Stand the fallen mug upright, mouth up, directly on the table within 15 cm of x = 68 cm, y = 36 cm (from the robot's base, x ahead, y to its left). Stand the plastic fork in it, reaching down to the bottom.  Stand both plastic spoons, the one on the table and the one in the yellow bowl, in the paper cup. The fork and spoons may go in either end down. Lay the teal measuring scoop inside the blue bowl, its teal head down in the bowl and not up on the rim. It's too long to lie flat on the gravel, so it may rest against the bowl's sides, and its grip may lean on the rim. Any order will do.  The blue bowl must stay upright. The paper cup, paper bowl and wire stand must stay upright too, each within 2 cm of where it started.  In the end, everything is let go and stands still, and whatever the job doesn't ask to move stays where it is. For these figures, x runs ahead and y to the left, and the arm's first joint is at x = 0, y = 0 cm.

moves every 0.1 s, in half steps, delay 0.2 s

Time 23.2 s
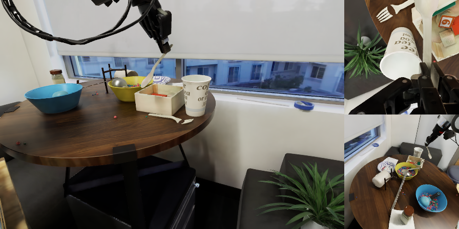C525 R499513379536591522446501584009e384423298

R599448525525506460490
R588464521520504467490
R592494523515504471490
R597518525514502473490
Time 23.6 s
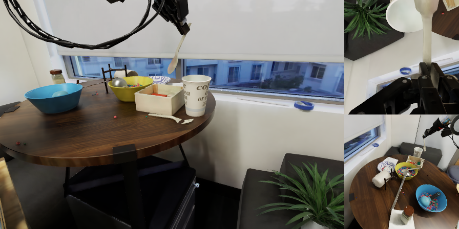C525 R512502383555577534448499586009e386423300

R582524519509502480490
R563554514504502489490
R543572509500502494490
R530584505
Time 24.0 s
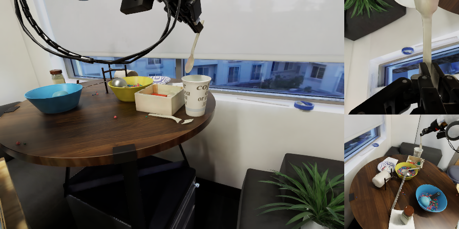C525 R521503386563568538449498586009e392423305

R522590504
R516590502
R515578499
R513564498
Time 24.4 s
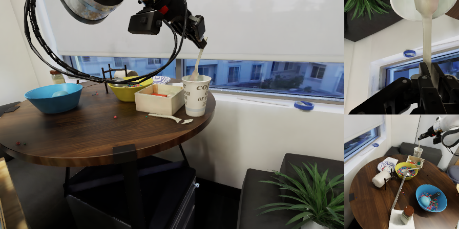C525 R523514387564567538450500586009e399424311

R513552498
R513542498
R512536496
R513526494
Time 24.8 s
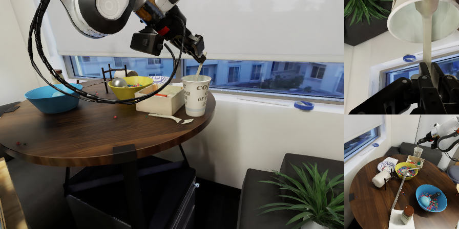C525 R523523387563567538450498587009e404426315

R513524492
R513522492
R513524494
R513528494
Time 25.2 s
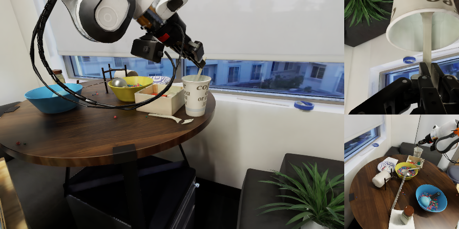C525 R523526387564567538450498587009e406426316

R513526494
R513520494499500496514
R513514494499500496514
R513510494499500496514
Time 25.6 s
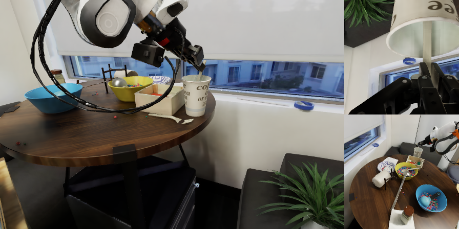C525 R523528387564567538450498587010e407427317

R511508493499500496506
R511508493
R511508493
R508506496
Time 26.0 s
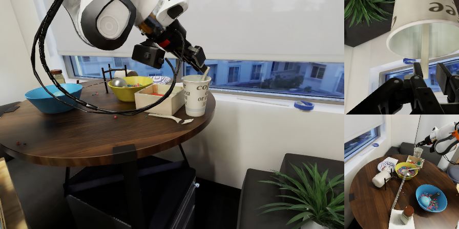C525 R523529387564567538450499587024e408427318

R504504499
hold
R501496503
R501496503
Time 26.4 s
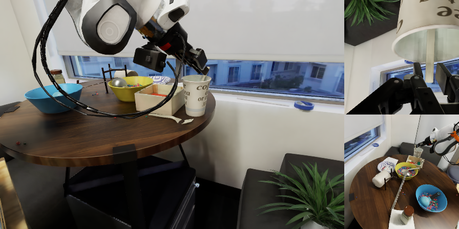C525 R524530386565566538450500587024e410427318

R502496501
R502496501
R502496501
hold
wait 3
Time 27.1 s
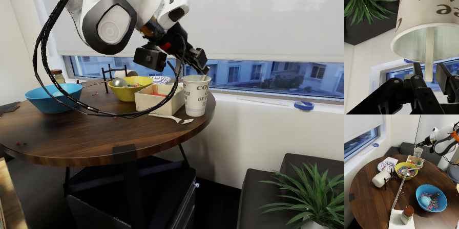C525 R524530387565566538450500587024e409427318

hold
R488482493
R478462485
R454442504500504511500
R428432523503508522500
R412444544505514534500
R412460555506520543500
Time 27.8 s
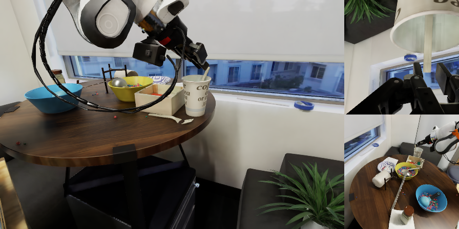C525 R523526387564566538450498587024e406426317

R421480559506524547500
R432494558508526550500
R441504562509526550508
R446508566509526552508
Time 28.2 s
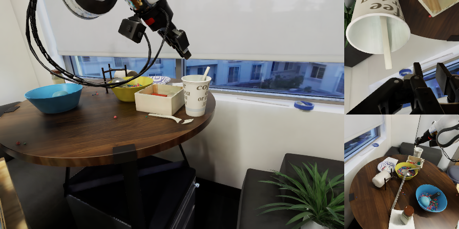C525 R511520397553577536458487590024e394424316

R447512570509526552505
R448516579511526553500
R448520585511526553500
R449524588510524555500
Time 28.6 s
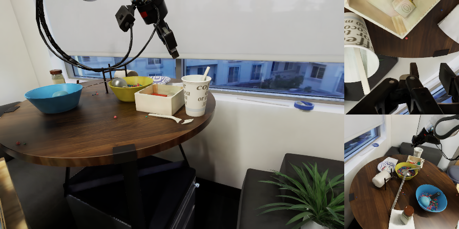C525 R502520406537587534474475593032e393424317

R449526588510524555500
R449528588510524555500
R451528589510526555500
R448528590510526555500
